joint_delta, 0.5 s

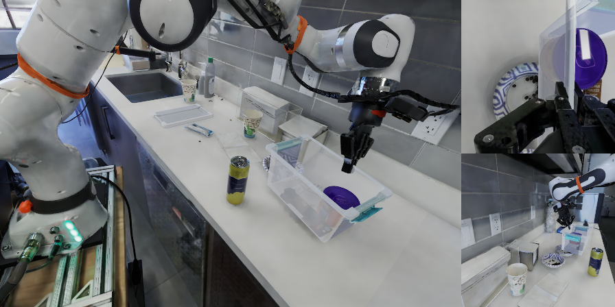R joints -16 40 8 -68 -24 96 -106, 665 -216 185, -25 -29 -92, -94 -15 30, 11. Camera 188 -511 514, 36 74 -56, 92 -38 9

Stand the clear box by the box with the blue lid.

R440363491261470626458489
